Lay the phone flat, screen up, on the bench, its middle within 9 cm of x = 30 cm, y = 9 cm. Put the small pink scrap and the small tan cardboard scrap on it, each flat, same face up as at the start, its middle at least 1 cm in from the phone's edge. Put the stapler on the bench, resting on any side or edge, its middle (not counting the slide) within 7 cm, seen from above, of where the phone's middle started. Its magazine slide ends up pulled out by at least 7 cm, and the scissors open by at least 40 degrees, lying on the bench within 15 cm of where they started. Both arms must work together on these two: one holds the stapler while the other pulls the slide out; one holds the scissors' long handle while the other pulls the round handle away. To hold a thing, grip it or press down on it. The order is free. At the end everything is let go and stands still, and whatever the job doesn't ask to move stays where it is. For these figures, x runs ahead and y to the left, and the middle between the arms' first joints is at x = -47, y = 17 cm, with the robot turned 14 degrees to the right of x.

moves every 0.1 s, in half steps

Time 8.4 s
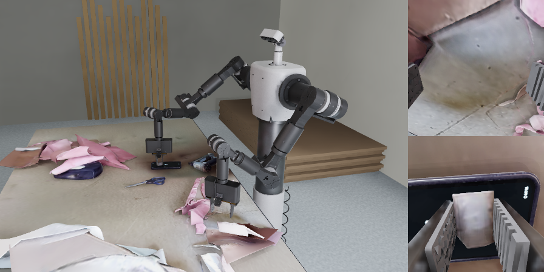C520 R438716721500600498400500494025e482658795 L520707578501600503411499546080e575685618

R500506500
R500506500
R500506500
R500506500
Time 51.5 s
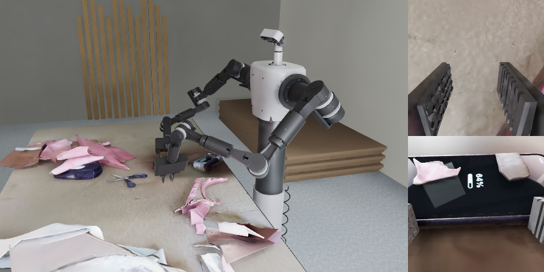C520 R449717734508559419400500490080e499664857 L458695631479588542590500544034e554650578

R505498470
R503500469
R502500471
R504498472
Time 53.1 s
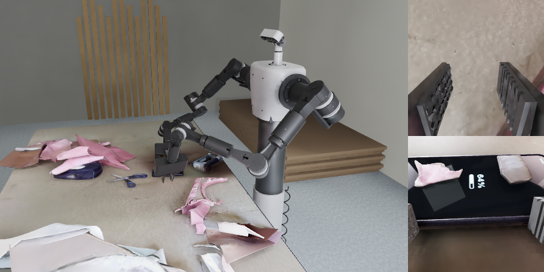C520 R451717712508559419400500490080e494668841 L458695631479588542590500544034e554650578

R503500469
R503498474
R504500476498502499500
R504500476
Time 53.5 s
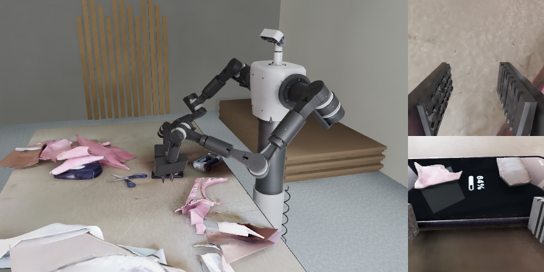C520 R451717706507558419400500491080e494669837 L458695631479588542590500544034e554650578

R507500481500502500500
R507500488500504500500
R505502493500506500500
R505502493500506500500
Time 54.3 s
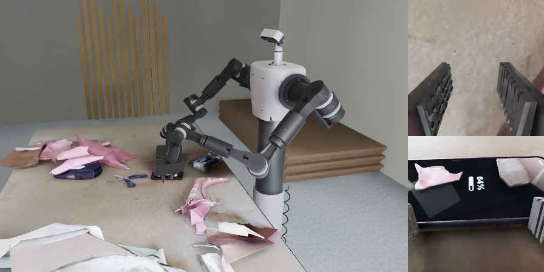C520 R452717702500558418400501500080e495670836 L458695631479588542590500544034e554650578

R506502494500506500500
R505500493500506500500
R505500493501506503500
R505502491501508503500
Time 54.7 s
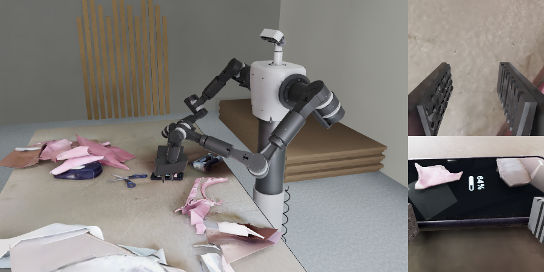C520 R452717701495558419400500506080e495671837 L458695631479588542590500544034e554650578

R505502491500508500500
R507500492500508500500
R507500492500506500500
R504500495
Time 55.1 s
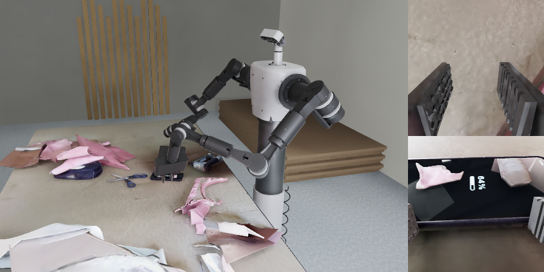C520 R453717700491558419401500511080e496671837 L458695631479588542590500544034e554650578

R502500494500504500500
R505502493500506500500
R505500493500504500500
R505500493500504500500
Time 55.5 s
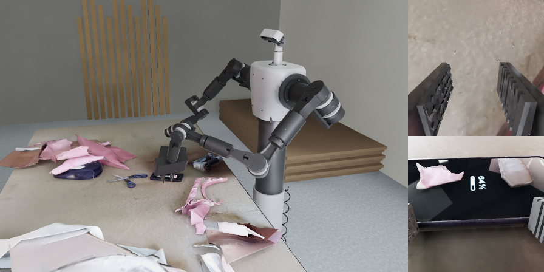C520 R453717698488558419401500515080e496672836 L458695631479588542590500544034e554650578

R503500492500506500500
R504500495
R504500495500502500500
R501500496500504500500
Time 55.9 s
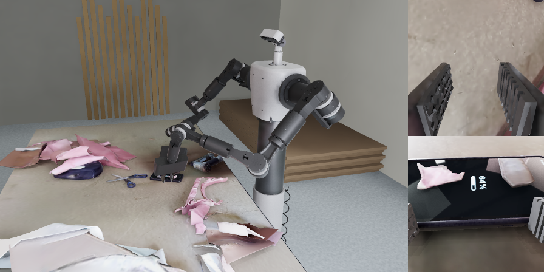C520 R454717697485558420402500518080e497672836 L458695631479588542590500544034e554650578

R502500494500504500500
R502500494500504500500
R502500494500504500500
R503500497
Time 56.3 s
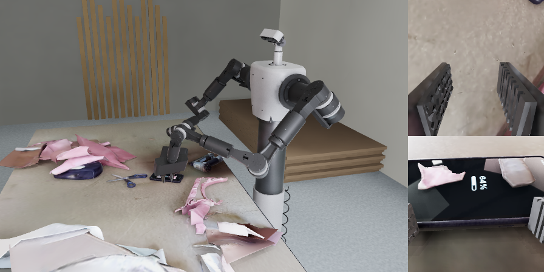C520 R454717696483558420402500521080e498673835 L458695631479588542590500544034e554650578

R504500495499502502500
R502500494500504500500
R502500494500504500500
R502500494500504500500
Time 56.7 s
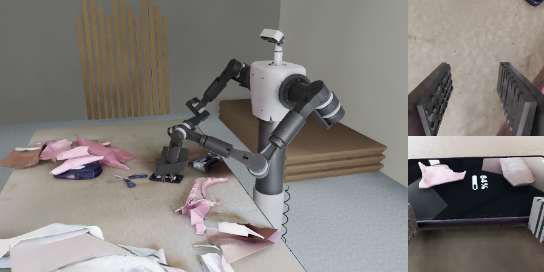C520 R455717696481558421403500524080e499674834 L458695631479588542590500544034e554650578

R504500495
hold
hold
hold
hold
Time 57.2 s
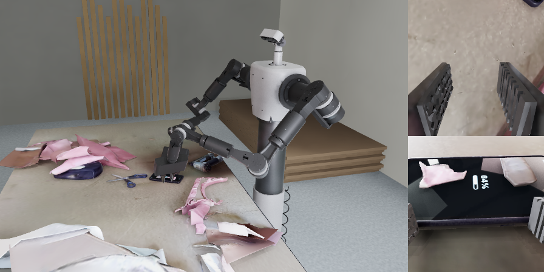C520 R455717695480558421403500524080e499675833 L458695631479588542590500544034e554650578

R502500494500506500500
R502500490500510500500
R502498482500510500500
R499496474500512500500
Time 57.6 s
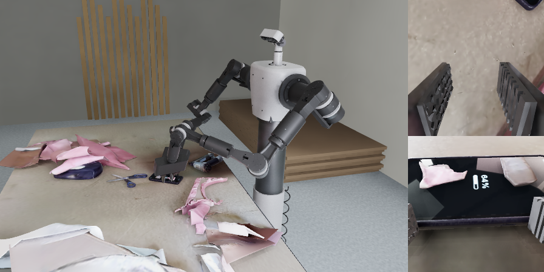C520 R454717693474558423405500531080e501677831 L458695631479588542590500544034e554650578

R500494477497508501500
R498496476
R494500475
R491500471
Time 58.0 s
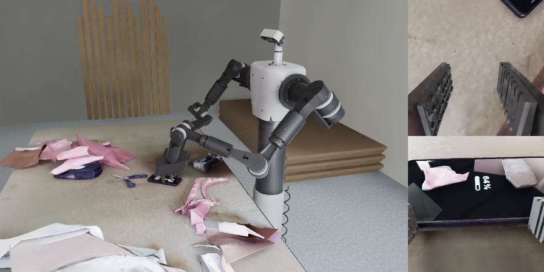C520 R454717688473557423406500534080e503680825 L458695631479588542590500544034e554650578

R489498472
R492498476
R492498476
R491498473
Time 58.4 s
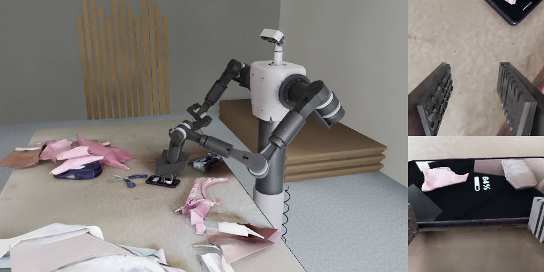C520 R452717683473557423406500534080e502680820 L458695631479588542590500544034e554650578

R491498471
R491498471
R494500476
R492500476
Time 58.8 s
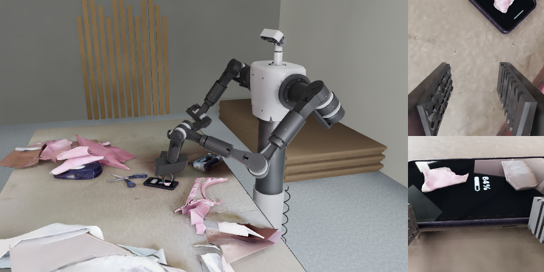C520 R450717678472557423406500534080e501679814 L458695631479588542590500544034e554650578

R491498473
R491498471
R491498471
R492498476
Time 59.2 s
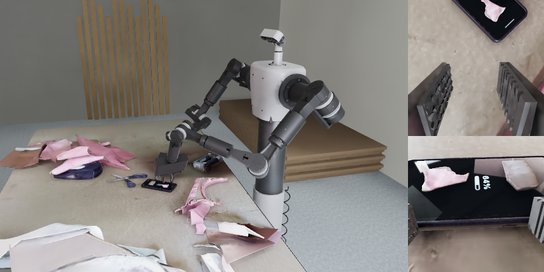C520 R448717672473557423406500534080e500679809 L458695631479588542590500544034e554650578

R492498476
R491498473
R491498471
R491500471
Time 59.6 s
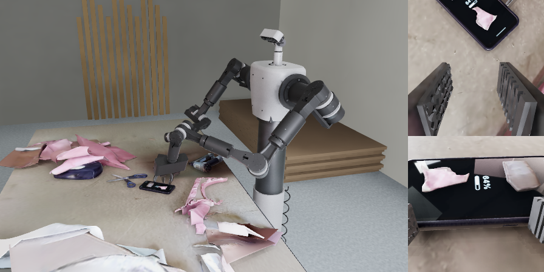C520 R447717667473557423406500534080e499678803 L458695631479588542590500544034e554650578

R492498476
R492498476
R491498473
R491500473
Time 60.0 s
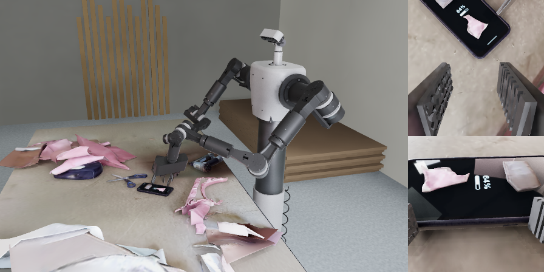C520 R445717662473557423406500534080e499676798 L458695631479588542590500544034e554650578

R491498471
R492498476
R492498476
R491498473
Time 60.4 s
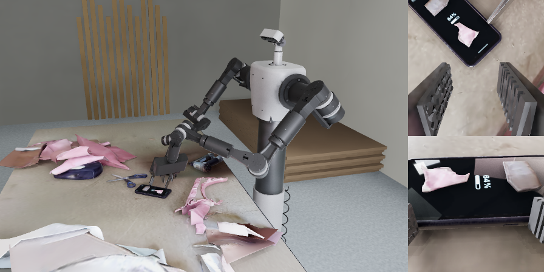C520 R443717657473558423406500534080e498675792 L458695631479588542590500544034e554650578

R495498479
R494498481
R492500480
R493498478
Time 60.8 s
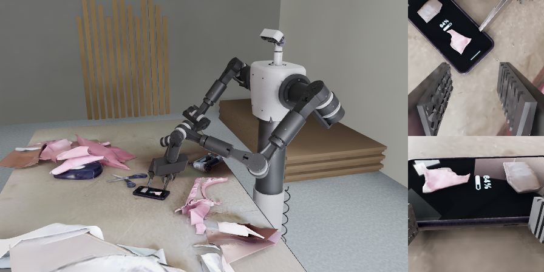C520 R441717653473557423406500534080e498673787 L458695631479588542590500544034e554650578

R493498478
R493498478
R493500478
R495498479
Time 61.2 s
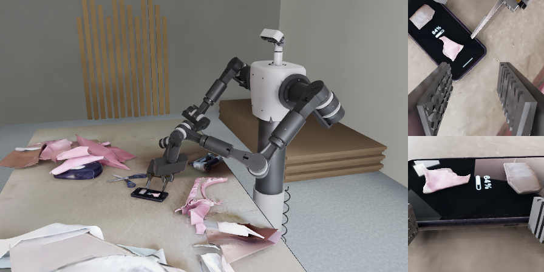C520 R440717649472557423406500534080e498671783 L458695631479588542590500544034e554650578

R494498481
R494498481
R494500481
R499494496
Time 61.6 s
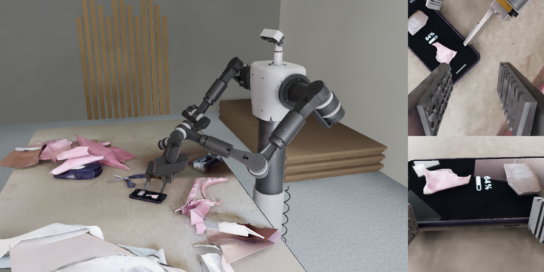C520 R439716645473557423406500534080e497669779 L458695631479588542590500544034e554650578

R503488510
R516454525
R531422537
R534408542
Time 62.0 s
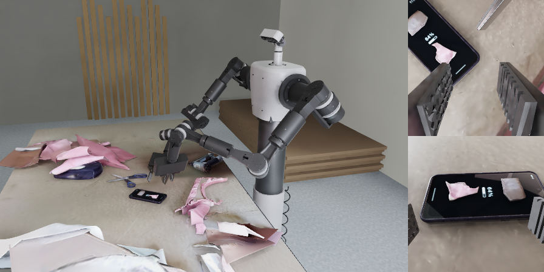C520 R444704650473558423406501534080e496670786 L458695631479588542590500544034e554650578

R531408543
R531408543
R532406541
R532406539
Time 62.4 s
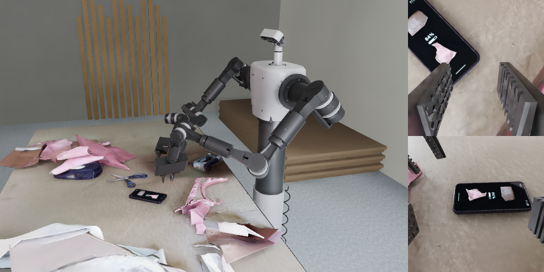C520 R452687659474558423406501533080e493670794 L458695631479588542590500544034e554650578

R532406539
R517444523
R502482507
hold
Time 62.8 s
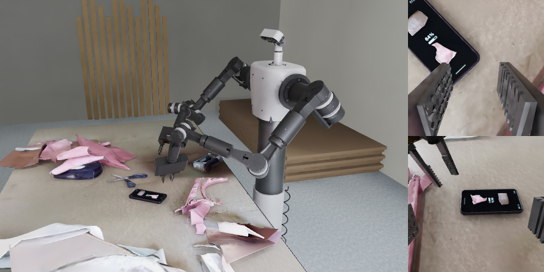C520 R455676663473557423406500533080e490668797 L458695631479588542590500544034e554650578

hold
hold
R506502502501500496500e496496499
R528512506506500489500e494494500
R555526514511500483500e490490503
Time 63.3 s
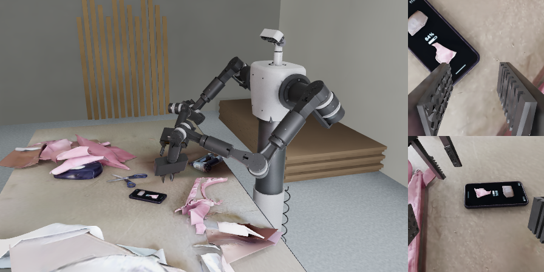C520 R459679664476562425406505534080e490668797 L458695631479588542590500544034e554650578

R578538524517500476500e488488504
R594548539523502472500e485484505
R606554554528504470500e483480506
R612558573535506468500e481478506
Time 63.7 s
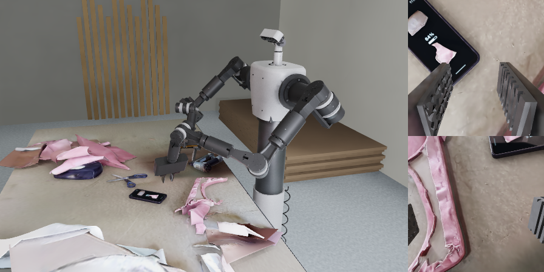C520 R480690674491579439410520539080e487665799 L458695631479588542590500544034e554650578

R609558591540510472500e481476506
R601556607544512478500e480476508
R590552620545514480500e479474510
R576542625545516487500e479476510
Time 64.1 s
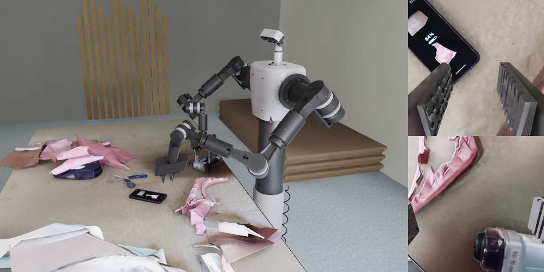C520 R502702698501595469419520556080e483660800 L458695631479588542590500544034e554650578

R559532626543516494500e482476508
R546522615539514499500e485480507
R530514598532512501500e487482506
R518508573523508502500e490486505
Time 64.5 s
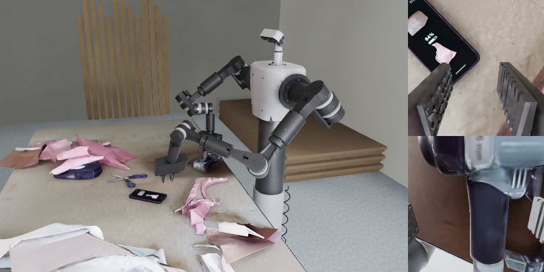C520 R510707721501600495426504568080e480656802 L458695631479588542590500544034e554650578

R508504543515504501500e495492502
R503502516e498496499
hold
hold
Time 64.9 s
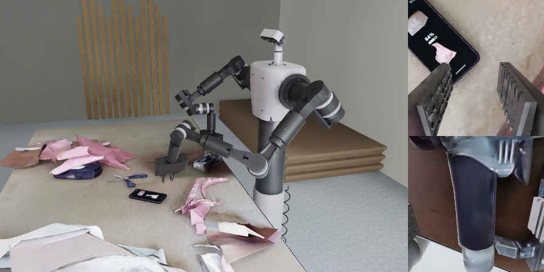C520 R511707725501600499427501568080e479655802 L458695631479588542590500544034e554650578

hold
hold
R498508499500500500484
R496516499500502500484
R496520499500502500494
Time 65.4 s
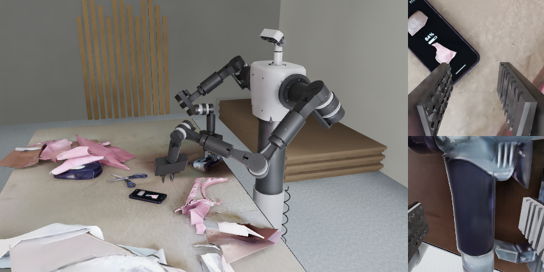C520 R510709724500600499428501569066e479655802 L458695631479588542590500544034e554650578

R496518499
R496514499e491488501
R498512499e489486500
R496512501
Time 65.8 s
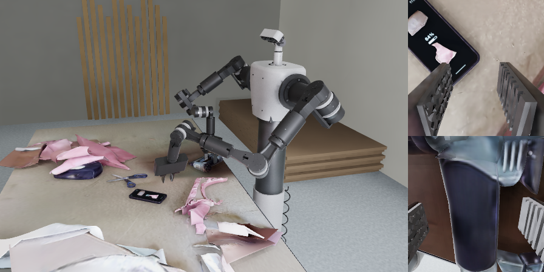C520 R510712724501600499428501569065e479655803 L458695631479588542590500544034e554650578

R500512500
R501512503
R500510500
R500510500e494490500
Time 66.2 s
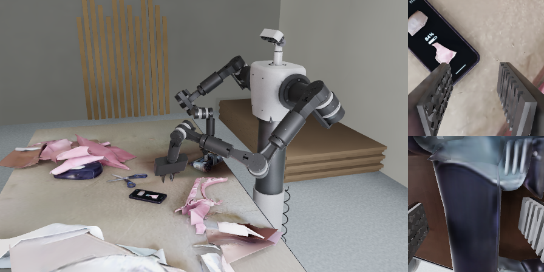C520 R510714724501600499428501569065e479655804 L458695631479588542590500544034e554650578

R500508500e492486499
R497506501
R499508502
R500506500
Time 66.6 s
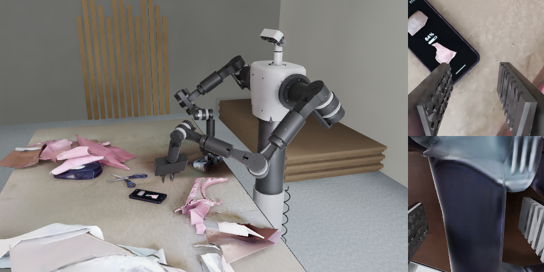C520 R510716724501600499428501569065e478654804 L458695631479588542590500544034e554650578

R500506500
R500506500e492488497
R500506500e492486499
R496504501
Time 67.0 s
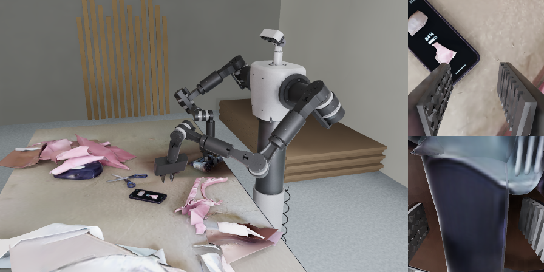C520 R510717724501600499428501569065e478653804 L458695631479588542590500544034e554650578

R497504501
R500504500
R502504501
R500506500
R500506500e492488497
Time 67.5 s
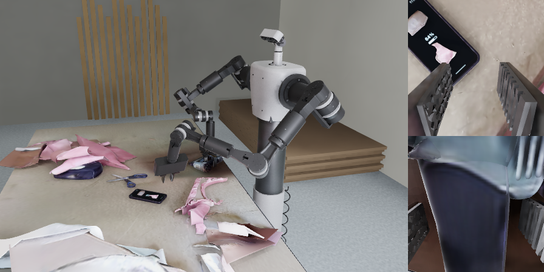C520 R510718724501600499428501569065e477652804 L458695631479588542590500544034e554650578

R500504500e491486497
R497502501
hold
hold
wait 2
